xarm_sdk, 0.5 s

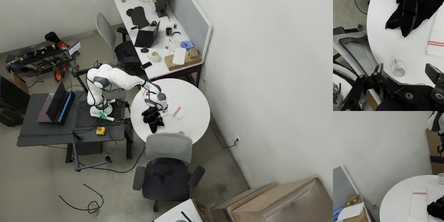R 582 -206 381, 0 -2 -100, 51 86 -2, 88. Camera 574 -957 1971, 3 45 -89, 100 -6 0
arm.set_servo_cartesian([582.5, -206.4, 381.1, -179.0, 0.6, 149.3])
arm.set_gripper_position(846)

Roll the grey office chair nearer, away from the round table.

arm.set_servo_cartesian([616.5, -286.9, 388.9, -180.0, -0.2, 135.2])
arm.set_gripper_position(850)
